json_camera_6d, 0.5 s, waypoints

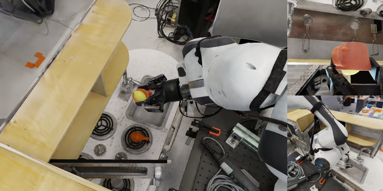R -13 5 913, -85 17 50, -13 86 -50, 57. Camera 1044, 0 -50 -87
{"arm": {"position": [-0.013, 0.005, 0.913], "rotation": [0.513, 0.489, 0.706, -0.127, 0.856, -0.501], "gripper": 0.057}}

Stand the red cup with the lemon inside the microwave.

{"arm": {"position": [-0.099, 0.062, 0.825], "rotation": [0.486, 0.496, 0.720, -0.142, 0.857, -0.495], "gripper": 0.018}}
